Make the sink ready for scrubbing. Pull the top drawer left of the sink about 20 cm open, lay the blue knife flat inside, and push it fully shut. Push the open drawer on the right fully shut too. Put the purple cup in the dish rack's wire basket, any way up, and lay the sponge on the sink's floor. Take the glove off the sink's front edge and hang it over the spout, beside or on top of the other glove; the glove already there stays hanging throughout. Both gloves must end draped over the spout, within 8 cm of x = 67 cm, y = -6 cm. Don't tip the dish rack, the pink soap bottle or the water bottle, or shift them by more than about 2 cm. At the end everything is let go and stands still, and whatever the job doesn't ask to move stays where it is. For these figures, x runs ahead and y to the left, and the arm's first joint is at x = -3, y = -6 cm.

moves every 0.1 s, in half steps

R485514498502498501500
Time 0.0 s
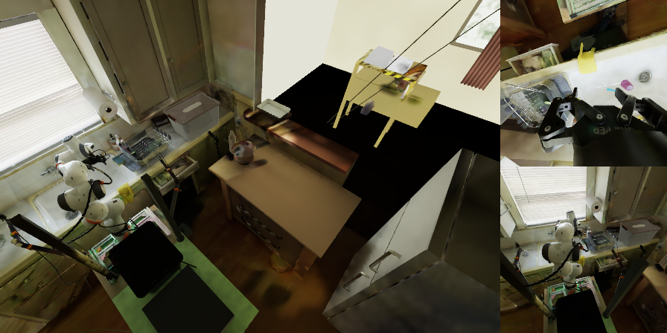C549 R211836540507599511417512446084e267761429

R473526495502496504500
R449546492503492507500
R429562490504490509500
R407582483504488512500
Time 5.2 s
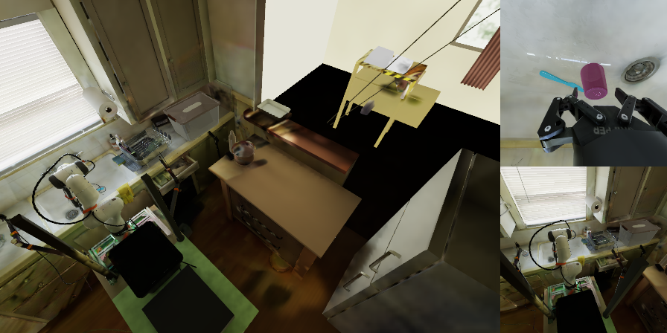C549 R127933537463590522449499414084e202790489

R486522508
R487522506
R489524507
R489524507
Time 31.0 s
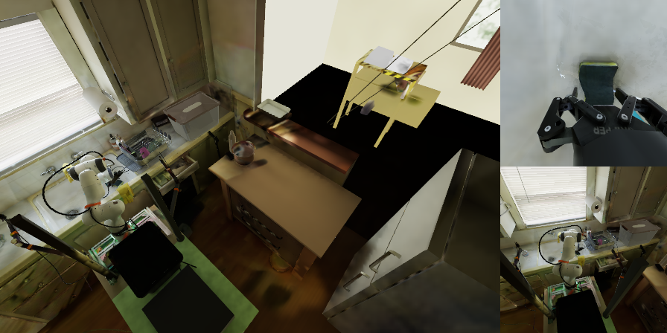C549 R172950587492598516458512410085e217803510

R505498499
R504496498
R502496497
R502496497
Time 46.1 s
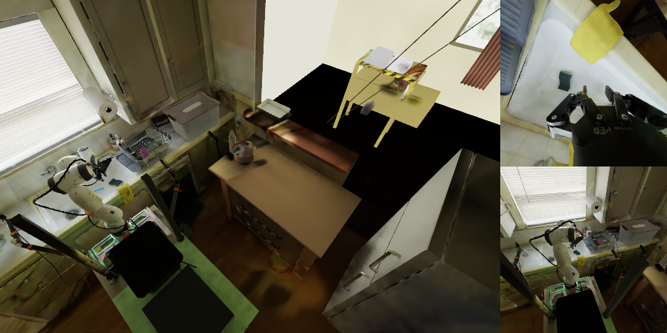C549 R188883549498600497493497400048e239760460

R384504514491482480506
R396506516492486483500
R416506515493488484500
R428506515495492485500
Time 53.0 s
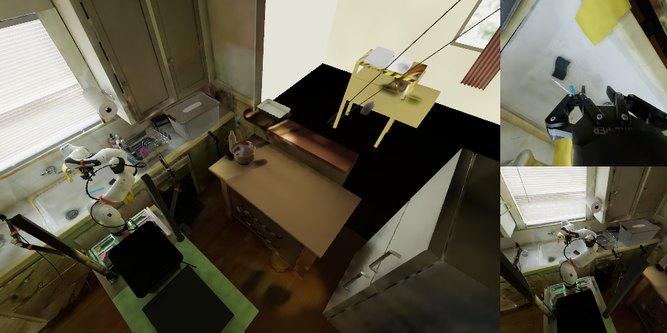C549 R166884552512599492505491401051e271811520

hold
hold
hold
hold
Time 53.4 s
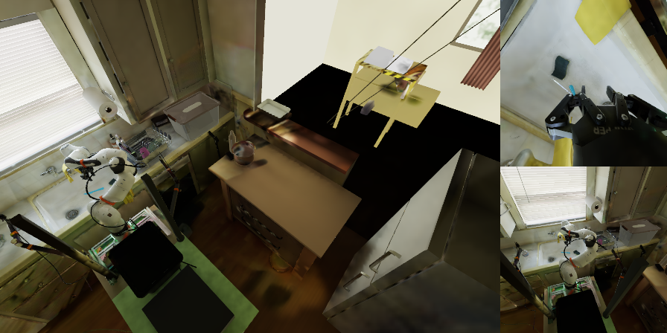C549 R165884551512599491505491401051e271811520

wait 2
R496502479501492503500
R492500460500486504500
R485500428500476507500
R483498405499468509500
R480496375500460512500
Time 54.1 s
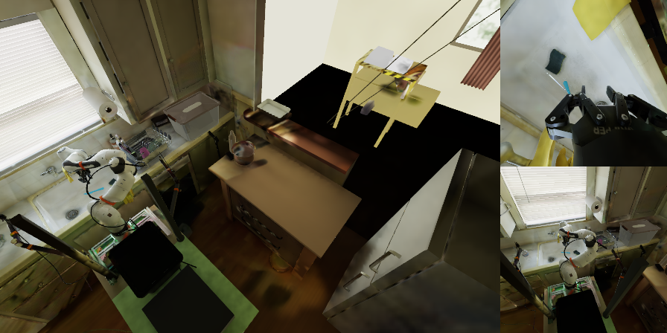C549 R162885542511599492517490402051e271811520

R478494355500454516500
R474494339499448518500
R471494328498444522500
R470492327498442522500
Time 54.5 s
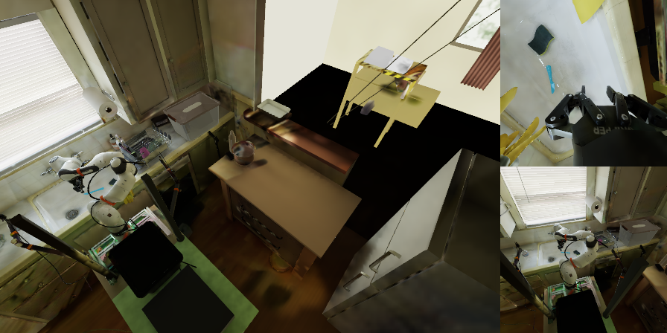C549 R157885519507600493541491409051e272812520

R468490326497442524500
R465488331499442525500
R459488332499442525500
R457486333501442526500
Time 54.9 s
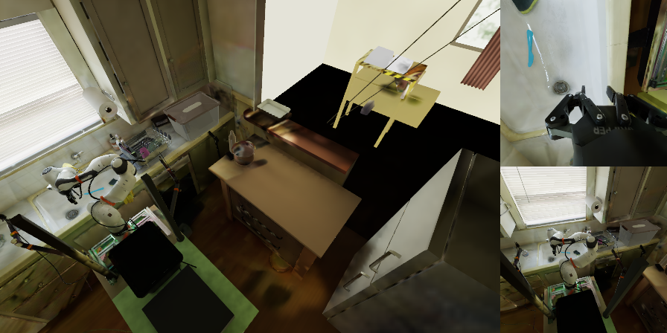C549 R154886492501600491566493425051e270814521

R454484334501440526500
R451484334501440526500
R451486334501440526500
R453494335501440526500
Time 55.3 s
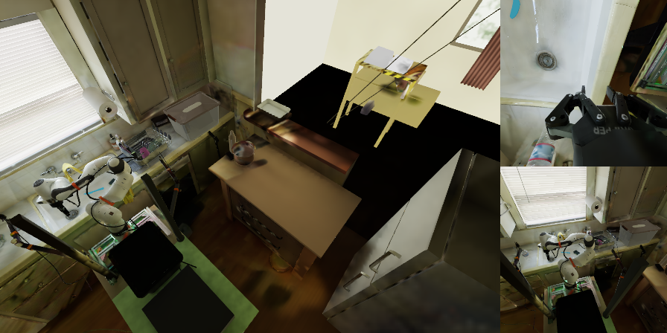C549 R148886466496599489586498449051e260816523

R455500336499440528500
R457514340504446533500
R459524344507452539500
R466532353509460543500
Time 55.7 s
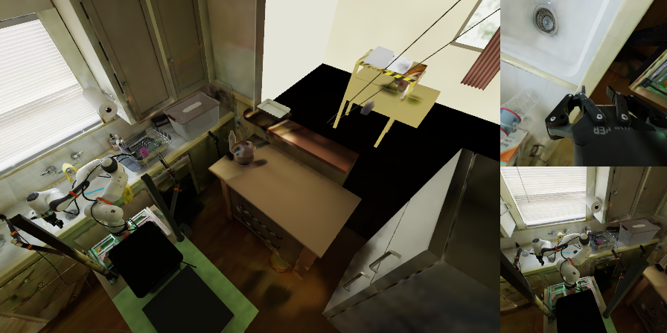C549 R144890443487599490596510475051e246818524

R472534361508466545500
R476536371508472545500
R477538376508476545500
R477536383507478542500
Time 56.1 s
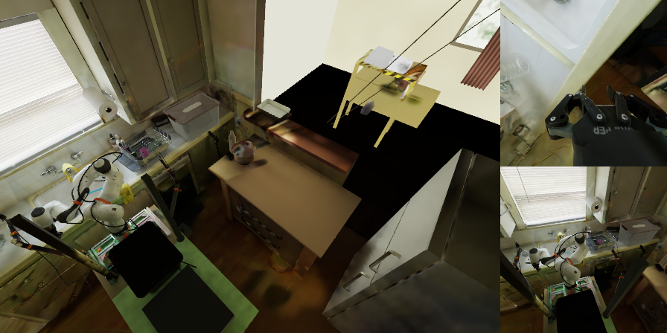C549 R142899424471595491595529492051e234821523

R477534388508480540500
R477530392507482539500
R476526394507482539500
R471526393507482539500
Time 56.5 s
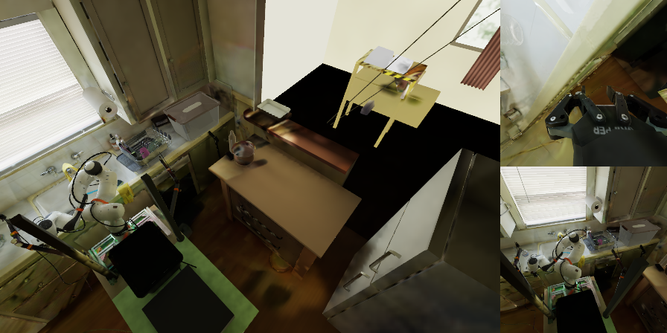C549 R141908410457590492590543506051e220822519

R467526393504480540500
R455528393504480540500
R443530393503480542500
R432530396508480537500
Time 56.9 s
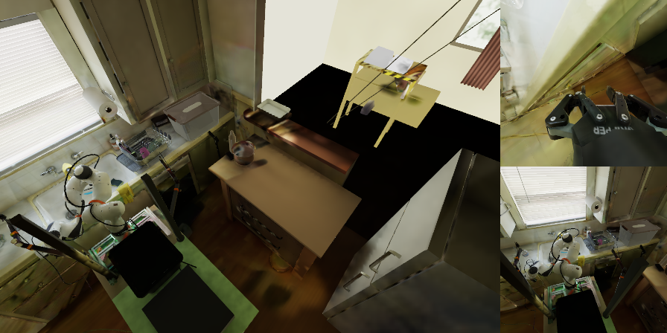C549 R138916397445583491581556520051e206824511

R427528397511482535500
R414528396520482533500
R404530392523484531500
R391534394526482530500
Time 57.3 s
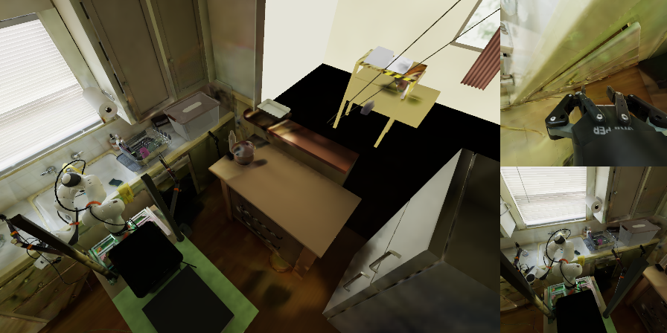C549 R128924387436577494570561536051e191826498

R386536395529480529500
R388534406527482528500e418522370
R397532416525484525500e432524381
R414526426520486521500
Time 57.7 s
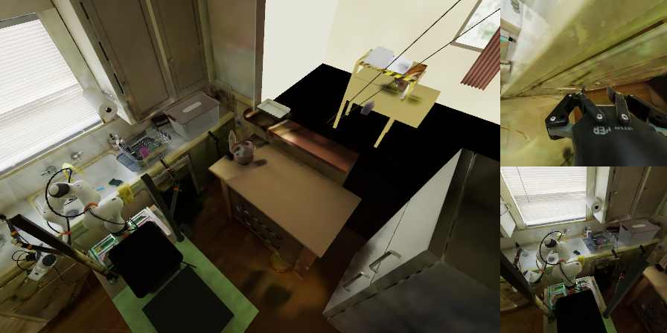C549 R113931377429570500560561552051e179828481

R427520435515488518500
R448514443509490515500
R465514450507492511500e478516444
R483510455500494507500e485514460
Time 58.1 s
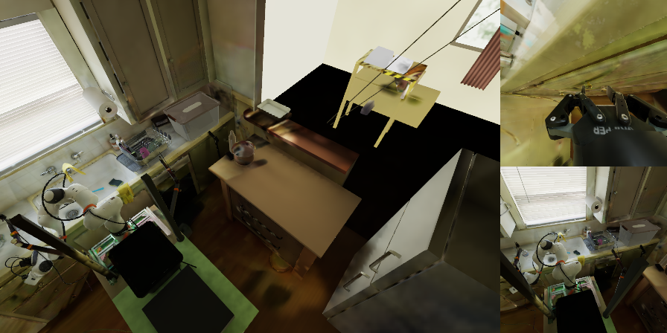C549 R104934374425566503554559560051e175829472

R494506459497496505500
R502502462495496504500
R507500465493496503500
R510500464493496503500
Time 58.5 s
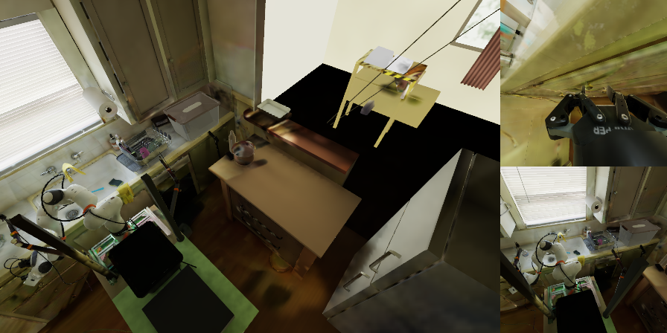C549 R103934373424565504553559561051e174829470

R510500464493496503500
R509500466493498503500
R508502475495500501500
R504504486495502501500
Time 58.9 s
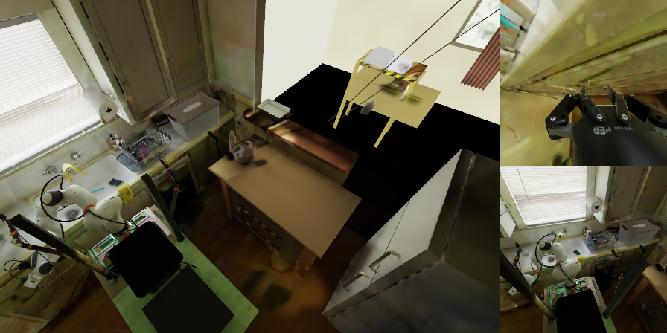C549 R104934369423564501551560562051e174829469

R500504496
R498504503
R499504506
R499502506
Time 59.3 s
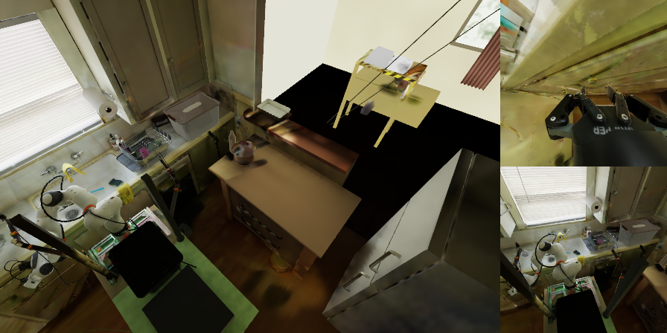C549 R104934368423564500551561560051e174830468

R500498504
R500498504
R501496503
R501496503
R501496503
R502496501
R502496501
R503496499
R503498499
R503498499
R504498500
R504500500
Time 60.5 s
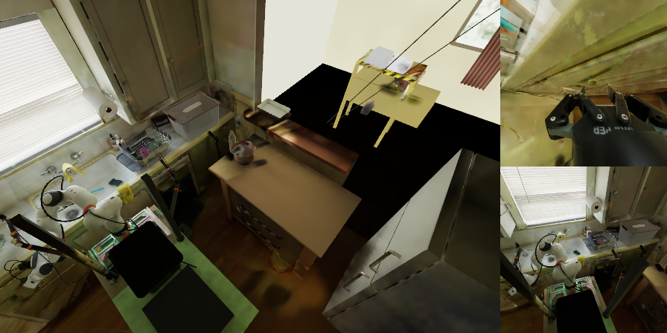C549 R104934369423564501551561560051e174830468

R486514501
R468526502
R466528503
R458536500
R458538496e492510471
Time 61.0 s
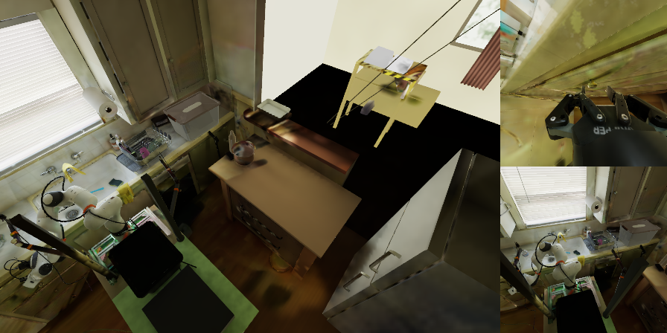C549 R101936371423563502552562559051e173832468

R459538491e490504466
R463532487501494498500
R467526485501494498500
R470522484
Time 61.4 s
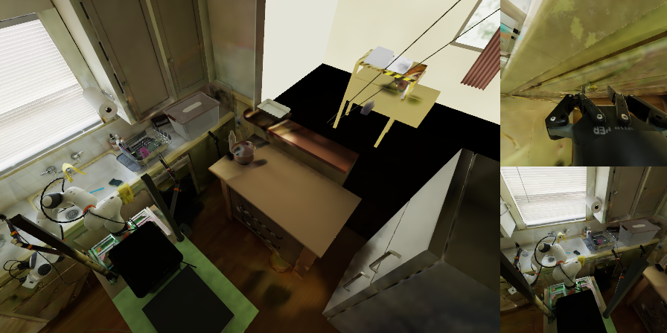C549 R097940371423563502552561559051e173834466

R472524485
R472526488e491492464
R474526489e492490463
R476524490
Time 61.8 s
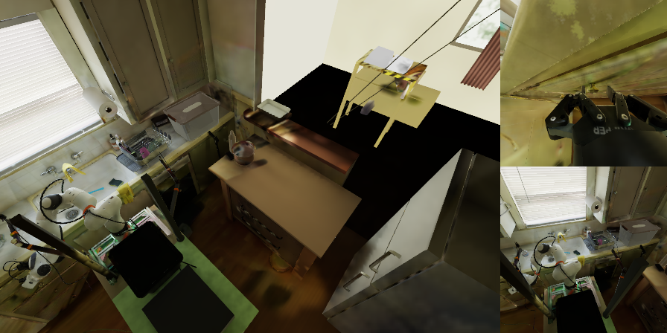C549 R095942371423564502552561560051e172834465

R478516489
R483510490
R487506490498498499460
R489506491498498499460
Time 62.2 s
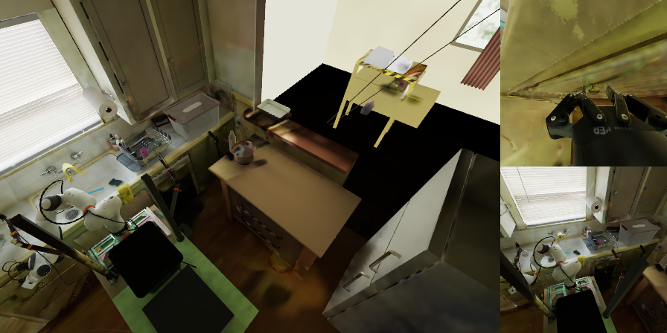C549 R094943370423563502552561560044e172834463

R491508492498498499460
R491506495498498499462
R496506500499500497470
R497506501499500497472
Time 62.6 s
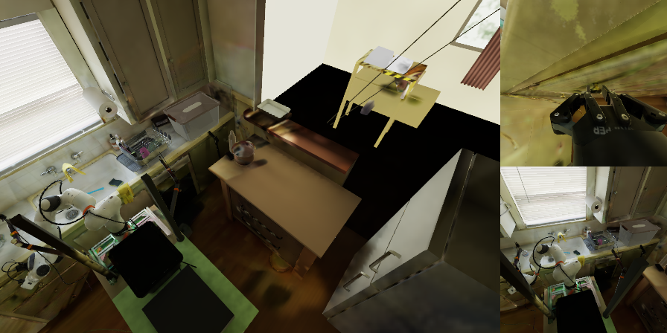C549 R093943369423564501551561560029e172833462

R497506501498500499472
R497506501500500500472
R497506501
R497506501
R497506501
R497506501
R497506501
R497506501
R497506501
R497506501
R497506501
R497506501
R497506501
R497506501
R509506489
R522506479
R540506461
R558506447
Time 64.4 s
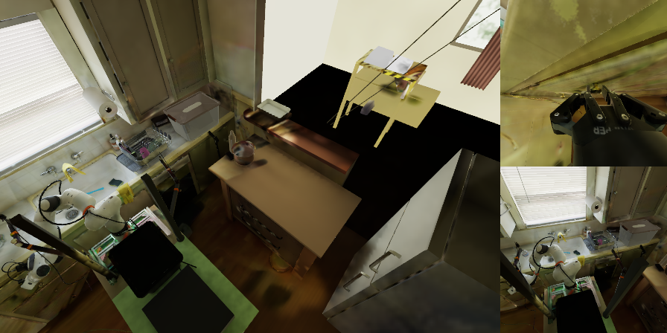C549 R093943369423564501551561560029e172833461

R579506429
R594506415e491492441
R604506406e492494436
R608506404
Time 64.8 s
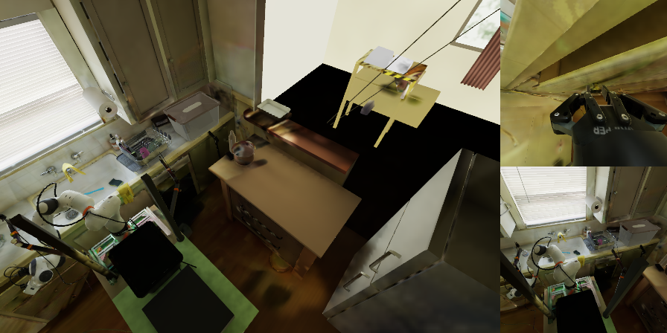C549 R102943361422563503551561560029e171832455

R604506406
R600506409
R598506412
R595506413
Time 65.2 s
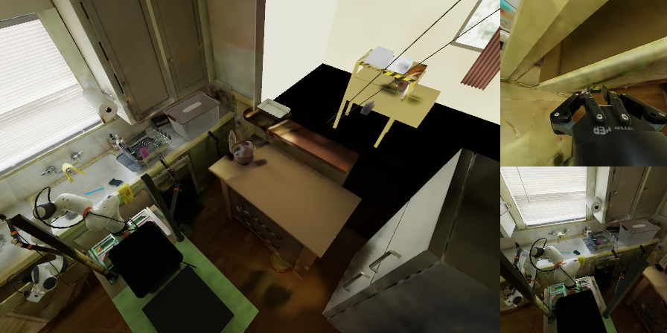C549 R114943350422563502551561560029e170831446

R593506416
R590506417
R584506424
R574506433
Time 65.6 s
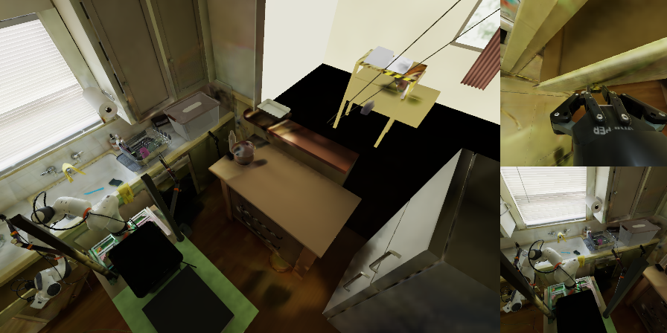C549 R125943341422563502551561560029e170832438

R559506445
R546506455
R531506468
R521506478
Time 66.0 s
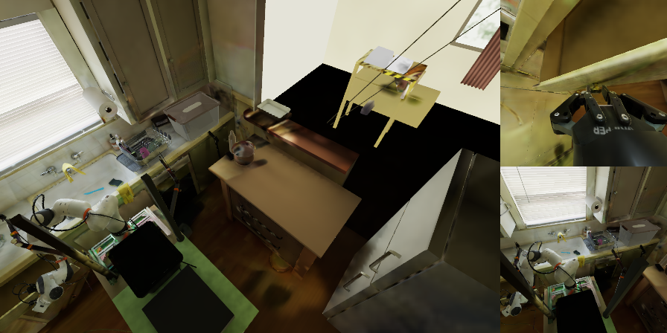C549 R130943337422563501551561560029e171833435

R515506483
R514506485
R514506485
R514506485
R514506485
R514506485
R514506485498500496540
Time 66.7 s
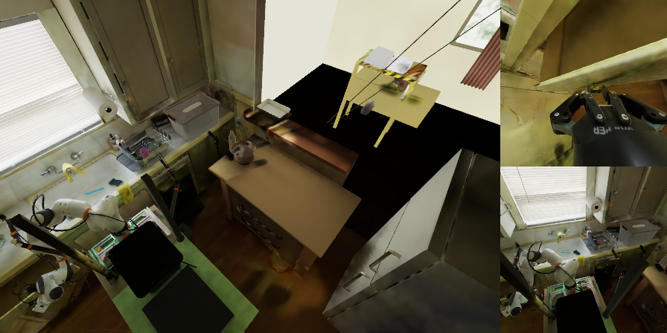C549 R130943337422563501551561560029e171834434

R514506485498500496540
R514506485498500496540
R508504491499500497532
R497498498500500500523
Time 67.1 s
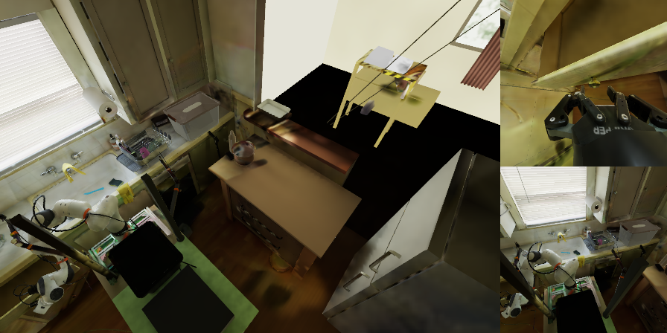C549 R133944334424565500552561559058e171836434

R491494504502500501515
R490492508503500502506
R493492507
R498494508
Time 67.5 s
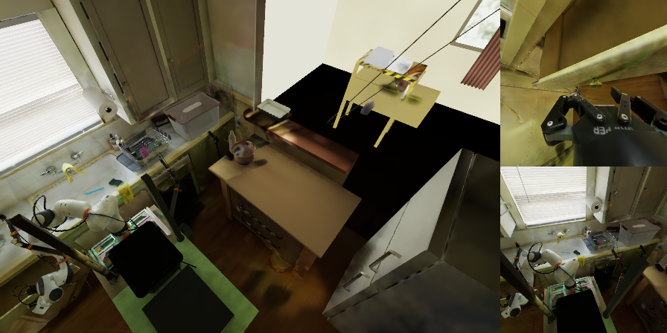C549 R132944334423564501552561560069e171836434

R501498505
R502500504
R505500503
R503500502
R503498502
R521490508498498499500
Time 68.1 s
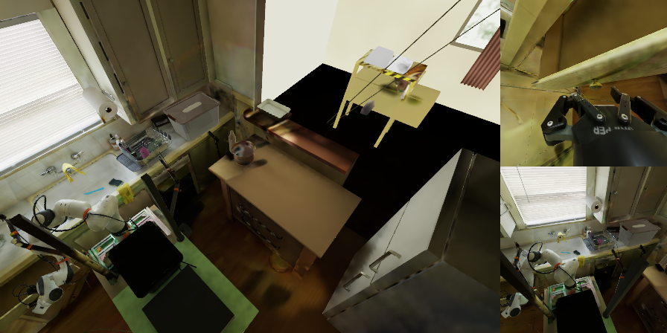C549 R132944335423564501552561560069e171836435

R538484514
R552474522491492495500
R558468528486488489500
R562458540479484485494
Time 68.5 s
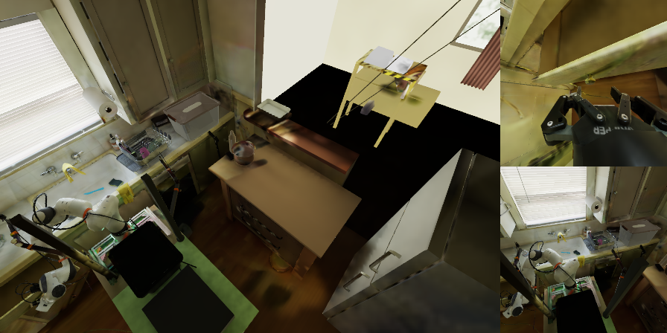C549 R139942336426567496552561560068e170835441

R569452549475482480494
R580444558470478477492
R590440564468474476500
R595436572467472473489
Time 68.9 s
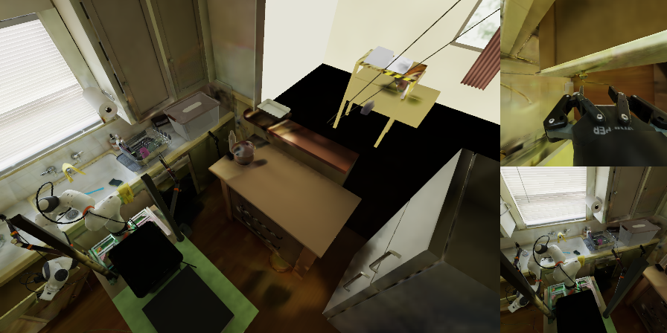C549 R148936341434573481553562558059e171831457

R595436579466472472492
R580438584467472470493
R568442588468472471500
R545442600478492475500
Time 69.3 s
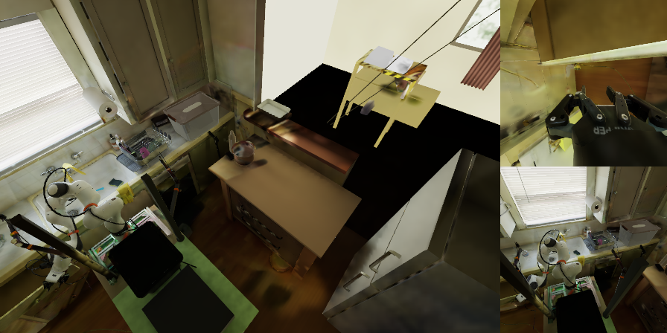C549 R160927350450576459555564553050e179825481

R530444608487510478500
R512446611495522481500
R505450611499526478500
R489454618502530478500
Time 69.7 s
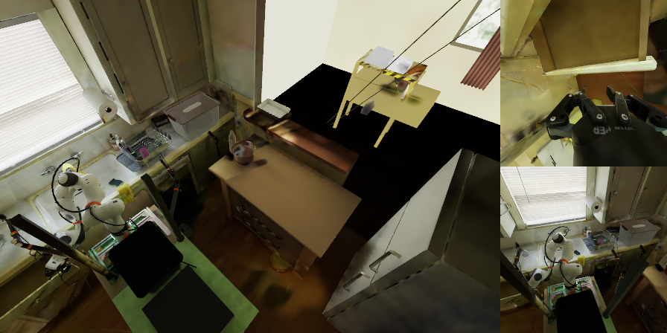C549 R161918367454578458566562543050e194817499

R476456624502530478500
R466456636502534478500
R461454645500536477500
R456450653499538474500
